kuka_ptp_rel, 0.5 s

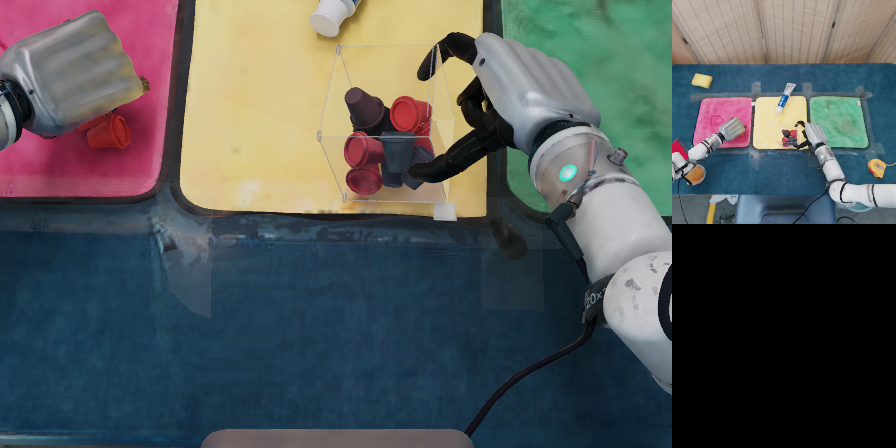R joints 49 -93 20 -102 -25 63 -29, 431 -71 106, 9 79 -60, 99 -11 1, 82, tips -13 81 140, -19 148 150, -26 80 94, -40 82 78, -56 82 70. L joints -49 -93 -2 -42 108 44 4, 498 224 17, 13 7 -99, 53 -85 1, 33, tips 12 95 124, 31 122 145, 28 79 83, 42 83 73, 66 79 80. Camera -7 1 851, 43 0 -90, 0 -100 0

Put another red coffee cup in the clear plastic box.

R: GRIP(69.7)
L: PTP_REL {A1 -0.96, A2 12.09, A3 -3.79, A4 -17.83, A5 -4.50, A6 -5.83, A7 5.79}
L: GRIP(0.0)
